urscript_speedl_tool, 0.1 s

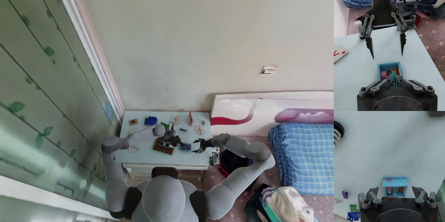R 189 1356 569, -70 70 12, -17 0 -99, 78. L 115 1344 570, 66 74 -12, -23 5 -97, 8. Camera 1396, -1 83 56, 100 2 0

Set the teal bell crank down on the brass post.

speedl(in_tool([0.000, 0.000, 0.000, 0.00, 0.00, 0.00]), a=5) # right
rq_move(31) # right
speedl(in_tool([0.015, -0.001, 0.039, -0.03, 0.19, -0.11]), a=5) # left
rq_move(255) # left
